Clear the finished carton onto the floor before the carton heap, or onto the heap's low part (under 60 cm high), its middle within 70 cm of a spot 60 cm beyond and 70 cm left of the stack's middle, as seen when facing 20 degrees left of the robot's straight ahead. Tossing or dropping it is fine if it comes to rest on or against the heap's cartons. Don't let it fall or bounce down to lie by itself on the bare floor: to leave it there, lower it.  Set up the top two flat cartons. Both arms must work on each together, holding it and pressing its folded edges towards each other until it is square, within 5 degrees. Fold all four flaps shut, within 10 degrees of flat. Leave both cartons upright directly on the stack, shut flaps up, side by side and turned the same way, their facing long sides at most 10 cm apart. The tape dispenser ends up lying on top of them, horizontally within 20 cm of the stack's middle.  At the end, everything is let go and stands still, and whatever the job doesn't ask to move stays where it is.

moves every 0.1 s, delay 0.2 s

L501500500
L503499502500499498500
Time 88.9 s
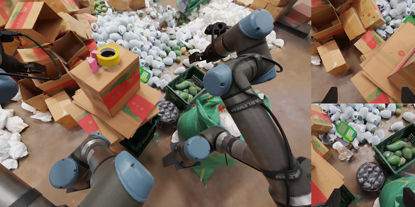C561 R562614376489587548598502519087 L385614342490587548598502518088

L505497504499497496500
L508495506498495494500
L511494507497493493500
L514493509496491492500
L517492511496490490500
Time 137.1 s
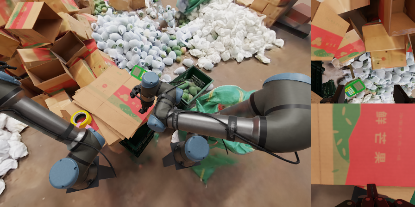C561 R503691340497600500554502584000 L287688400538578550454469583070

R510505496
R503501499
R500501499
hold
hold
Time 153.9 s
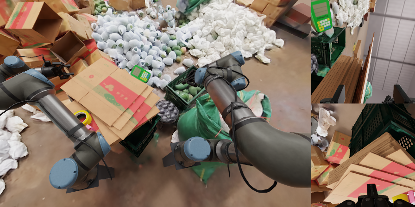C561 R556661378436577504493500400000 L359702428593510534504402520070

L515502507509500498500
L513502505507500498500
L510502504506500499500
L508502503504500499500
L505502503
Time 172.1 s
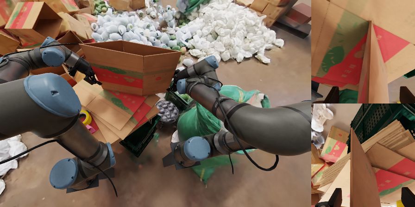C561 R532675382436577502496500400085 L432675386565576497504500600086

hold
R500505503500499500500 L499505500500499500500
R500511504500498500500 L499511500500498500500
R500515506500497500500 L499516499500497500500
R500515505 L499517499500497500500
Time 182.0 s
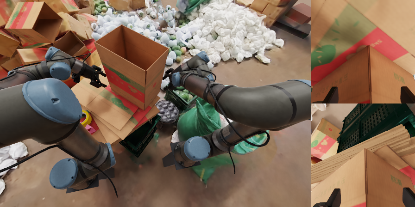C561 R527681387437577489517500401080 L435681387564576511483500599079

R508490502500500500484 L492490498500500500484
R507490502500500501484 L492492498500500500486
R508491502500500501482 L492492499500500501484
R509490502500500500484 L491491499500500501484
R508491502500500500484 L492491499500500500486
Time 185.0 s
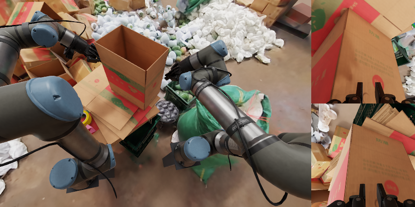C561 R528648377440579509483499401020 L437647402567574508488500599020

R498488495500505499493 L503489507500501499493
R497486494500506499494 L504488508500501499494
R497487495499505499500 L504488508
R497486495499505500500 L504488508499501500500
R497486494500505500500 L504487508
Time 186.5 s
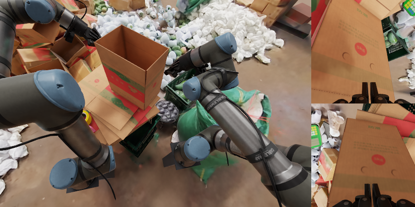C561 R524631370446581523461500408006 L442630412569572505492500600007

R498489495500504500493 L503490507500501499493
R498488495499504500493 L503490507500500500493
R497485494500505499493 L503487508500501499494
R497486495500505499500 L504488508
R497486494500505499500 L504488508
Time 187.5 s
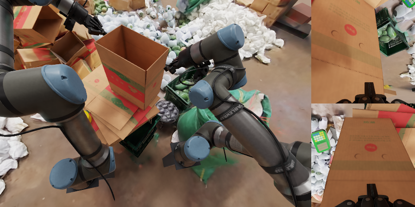C561 R522619365451582530448500415000 L445618418571571504495500600000

hold
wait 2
R496501503 L505502498
R493502506 L510503496
R492502506 L512502495
R491499507 L511498494
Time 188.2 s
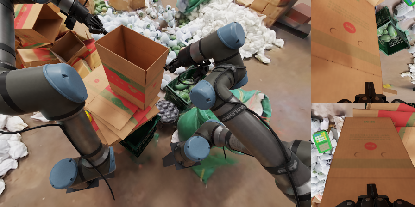C561 R521618365452582531447500415000 L446618419571570503495501600000

R489497507 L512496492
R487497509 L513495491
R487497509 L514495490
R487497509 L513495491
R486496509 L513495490
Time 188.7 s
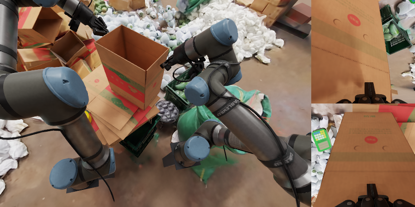C561 R517617368452582531447500415000 L451618416571570503495501600000

R486496508 L513495491
R489497507 L511495492
R490501507 L511498493
R489504508 L511502492
R487505509 L513504491
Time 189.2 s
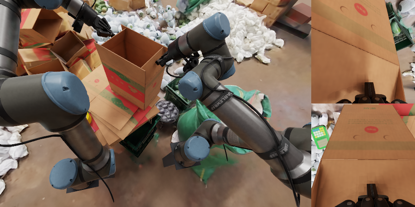C561 R511616372452582531447500415000 L457616412571570503495501600000

R487505509 L513503491
R487505509 L513503491
R486506509 L513503491
R486506509 L512504491
R488505508 L511503492
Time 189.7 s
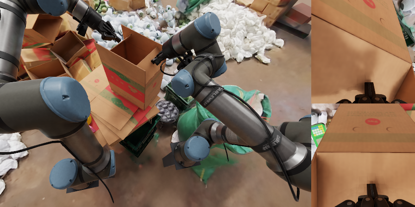C561 R505618376452582531447500415000 L463618408571570503495501600000

R491506507 L509506493
R492509506 L509508494
R492512505 L508511494
R491513505 L509511494
R491512505 L508512494
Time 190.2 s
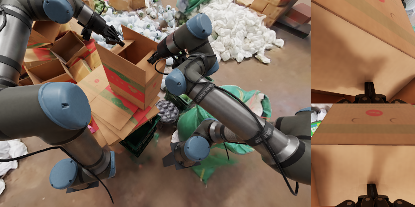C561 R501621379452582531447500415000 L468621405571571503495501600000

R491513506 L509512494
R494510504 L506509495
R497506502 L504504497
R499502500
R505500498500499501500 L495497501501500501500
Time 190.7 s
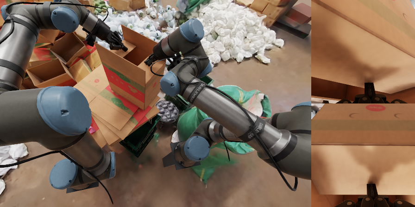C561 R497626381452582531447500415000 L471627403571571503495501600000

R510498496500498501500 L489495504
R515496495501497502500 L484494505500501502500
R514496494501496501500 L484495506
R515496494501496502500 L484496506500500502500
R513496495500497501500 L487497506
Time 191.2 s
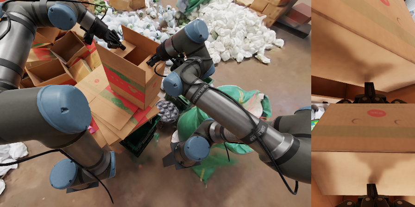C561 R501626380450581530449500414000 L468625404570571503496500600000

R513496495501497501500 L487497505500500502500
R513496495501497501500 L486497505
R515495494501496502500 L484496506500500502500
R515496494500496502500 L484496506
R515496494500496501500 L484495506500500502500
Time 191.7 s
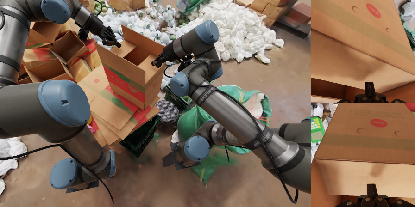C561 R506624378447580528454500411000 L462624406568573503496500600000

R513497495501497501500 L486496505
R513496495501497501500 L486496505500500502500
R513496495501497502500 L486497505
R514495494500496501500 L484496506500500502500
R514495494501496501500 L485496506500500502500
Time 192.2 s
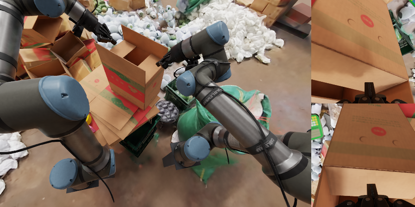C561 R513622375443578525459500409000 L455622409567575503496500600000

R515495494501496501500 L484496506
R513496495501497502500 L486497505500500502500
R510498500500495501500 L488498498500499502500
R508498505500493499500 L490498492
R508498509500492498500 L489498487500497502500
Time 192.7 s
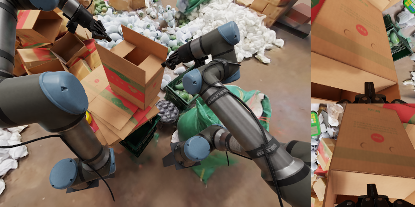C561 R519620372440577523465500406000 L449620411565576503496500600000

R508498509500492499500 L489497487500497502500
R506499506500494499500 L492498490
R506498506500494499500 L492497491
R506498507500493499500 L491497490500498501500
R508498510500492499500 L489497487
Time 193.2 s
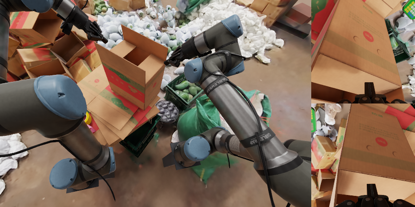C561 R522619375439578516475501403000 L445620407563578505492500600000

R508498509500491499500 L489497486500497502500
R506498506500494499500 L492498490
R505498506499494499500 L492498490500498501500
R506499507499494499500 L491498490500498501500
R508498509500492499500 L489497487500497502500
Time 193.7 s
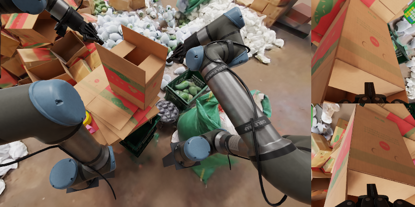C561 R525619379439579509487501401000 L441619402561579507489500599000

R508498509500491499500 L489497487500497502500
R505498507500494499500 L492498490
R505498507500494499500 L492498490500498501500
R507499507500494499500 L491498489
R508498509500491499500 L489497487500497502500
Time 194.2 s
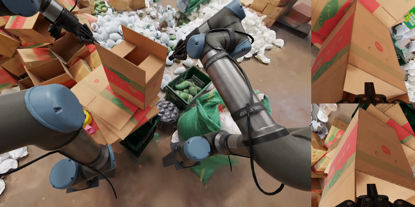C561 R528618382440580501499500400000 L437618397560580509485500599000

R508498509500491499500 L489498487
R505498506500494499500 L493498490
R506499506500494499500 L492498490500498501500
R507499507500494499500 L491498489
R509498510500492499500 L489498487500497502500
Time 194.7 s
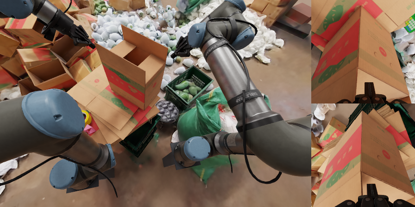C561 R531617385442581494510500401000 L433617392558581510482500598000

R508498509500492499500 L489498487500498502500
R506499507500494499500 L493498490
R499501507500494499500 L500499491500496500500
R493502509500494500500 L508501490500493500500
R488502511500492500500 L511501489500491500500
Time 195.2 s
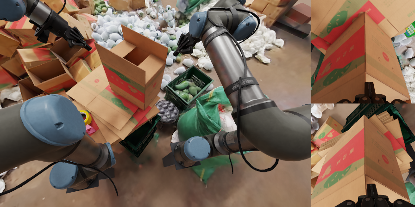C561 R534616389444582488521500402000 L429617387556582512479500598000

R489502510500492500500 L510501490500493500500
R489502510499492500500 L510501490500493500500
R489503511500492500500 L511502489500492500500
R488503512500492500500 L512502488500492500500
R489503510500492500500 L511501490500493500500
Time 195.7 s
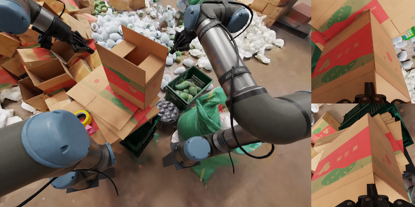C561 R530617393446582482532500405000 L433617383555582518469500595000

R489502510500492500500 L510501490500493500500
R489502510500492500500 L511501490500492500500
R488503512500492500500 L512502488500492500500
R490503511499493500500 L511501490501492500500
R490500502500496500500 L509499498501495500500
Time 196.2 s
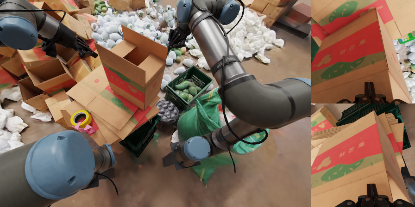C561 R524618398448582475545500410000 L439619378552582525456501590000

R491497492 L508496507
R491496486 L509495513
R492495486 L508495514
R492495487 L508495513
R491495487 L508495513
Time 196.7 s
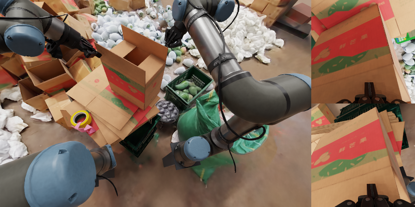C561 R520618397450582472549500413000 L443618379550582529451500587000

R491495487 L508495513
R492496487 L507496512
R492499487 L507499512
R492502487 L508503512
R491504487 L508505513
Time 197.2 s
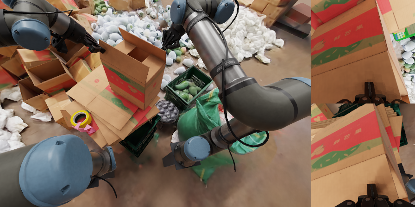C561 R516616391450582472549500413000 L447616385550582529451500587000

R492505487 L508505513
R491505487 L507505513
R491505486 L508505513
R491504486 L507505513
R492504488 L507504512
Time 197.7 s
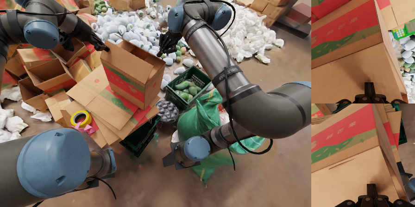C561 R512618385450582472549500413000 L451618391550582529451500587000

R493506490 L506507511
R494510491 L506510509
R495512490 L505512509
R494512491 L505513508
R494511491 L505513509
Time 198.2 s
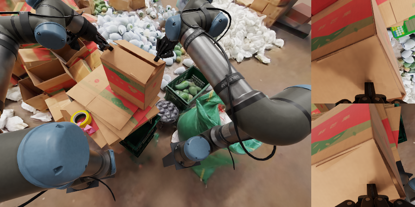C561 R509621381450582472549500413000 L454621396550582529451500587000

R494512491 L505513509
R496508493 L503509506
R498503497 L501504502
hold
R500493500 L500494500499500501517
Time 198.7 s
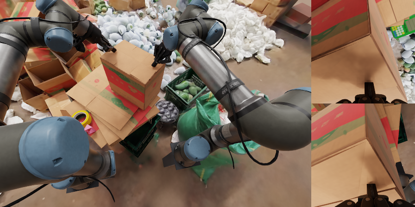C561 R507627377450582472549500413000 L456626399550582529451500587000

R500487500 L500488500500500501517
R500483500 L499483500500500500515
R500484500 L499485500
R500484500 L499483500500500500516
R500484500 L500483500500500501516
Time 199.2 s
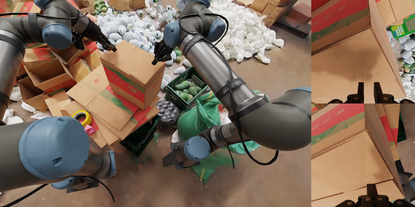C561 R507622376450582472549500413000 L456623399550582528451500587017

R500484500 L500483500500500501514
R500484500 L500484500
R500484501 L499485500500500500517
R500484501 L499484500500500500517
R499484501 L499484500500500500515
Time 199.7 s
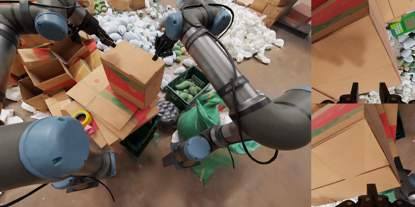C561 R507615376450582472549500413000 L456615399550582528451500587034

R500485500 L500484500
R500491500 L500490500
R500496500 L500496500
hold
hold
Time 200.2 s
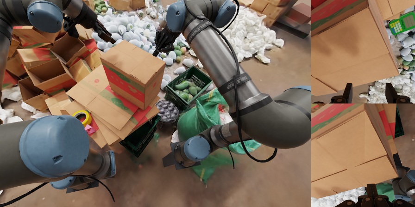C561 R507609376450582472549500413000 L456609399550582528451500587050

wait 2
R500500503500501499500
R502500509499504497500
R505500519499509494500
R508500529499515492500
R511500538500520490500
R513499545500524489500
R515498550500526489500
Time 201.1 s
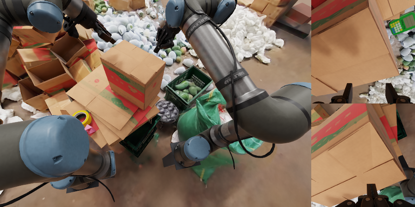C561 R509609384453585478537496407000 L456609399550582528451500587050

R517496553500529489500
R519495555500531490500
R520494555501532491500
R521494554502531493500
R521493550503529494500
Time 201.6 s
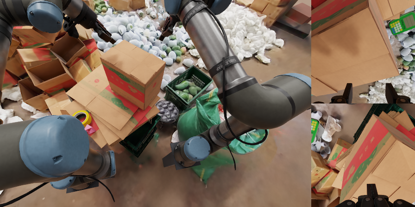C561 R516607407463593497492493401000 L456609399550582528451500587050

R519492544503526496500
R516493536502522497500
R513495527502517498500
R509497517501511499500
R504498508501505499500
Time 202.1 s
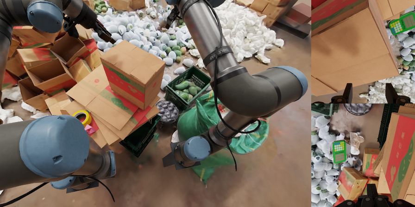C561 R524604426472595513454498411000 L456609399550582528451500587050

R501499503
hold
hold
hold
L497502497
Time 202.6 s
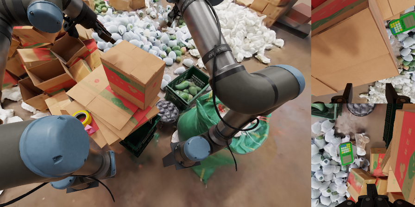C561 R526603431474595517446500416000 L456609399550582528451500587050

L489510487498497502500
L477522473496494505500
L467534457493490507500
L460545444492488509500
L457555432490486510500
L456564422489485512500
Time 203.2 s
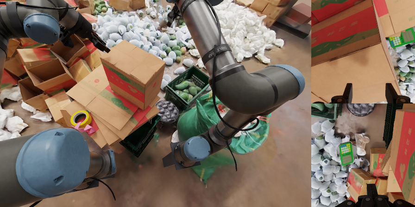C561 R526603431474595517446500416000 L447618388542587527443502582050

L457571415488484512500
L460577411487483512500
L465580410487483512500
L472579413487484511500
L478575419489486511500
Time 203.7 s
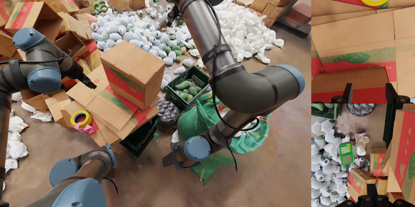C561 R526603431475595517446500416000 L428650351519597517424503565050

L484568429490488509500
L488558440491490508500
L492545456493492505500
L495528473496495503500
L498512489
